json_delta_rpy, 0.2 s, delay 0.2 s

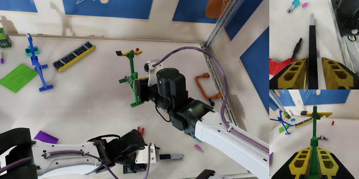R 353 -109 190, 79 38 -49, 34 -93 -18, 10. L 119 -133 14, -1 -69 -73, -100 2 0, 33. Camera -1 -2 699, 53 -14 -84, -8 -99 12

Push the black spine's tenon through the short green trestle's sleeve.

{"right": {"grip": 0.00}, "left": {"position": {"x": -0.7, "y": -1.8, "z": -3.1}, "rotation": {"roll": 0.0, "pitch": 0.2, "yaw": 0.0}, "grip": 0.36}}
